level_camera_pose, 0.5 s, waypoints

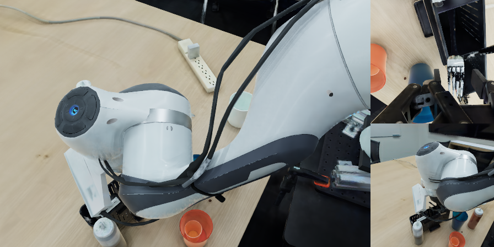R -82 632 342, 16 95 26, -49 -16 86, 45. Camera 782, 0 80 60, 100 0 0
R479658335516595526451484586045

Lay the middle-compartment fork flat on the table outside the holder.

R479663337514596526448485584045
